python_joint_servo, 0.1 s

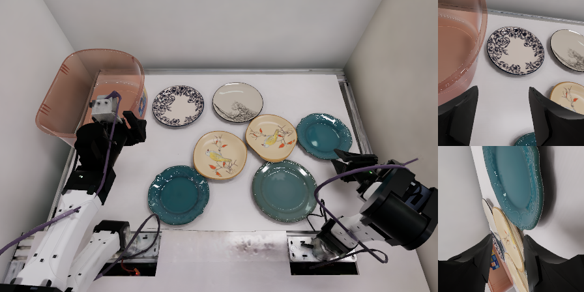R joints -46 84 16 30 -44 64, 287 -400 76, 88 7 -47, -47 -1 -88, 36. L joints -5 46 31 2 3 -11, 319 273 235, 97 -9 -23, -5 -98 18, 60. Camera -109 11 854, 49 0 -87, 0 -100 0
right.servo_j([-0.797, 1.464, 0.278, 0.517, -0.770, 1.117])
right.gripper.move(0.036)
left.servo_j([-0.096, 0.801, 0.542, 0.035, 0.049, -0.199])
left.gripper.move(0.060)

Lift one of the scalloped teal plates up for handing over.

right.servo_j([-0.795, 1.579, 0.257, 0.654, -0.764, 1.118])
left.servo_j([-0.091, 0.806, 0.549, 0.022, 0.083, -0.276])
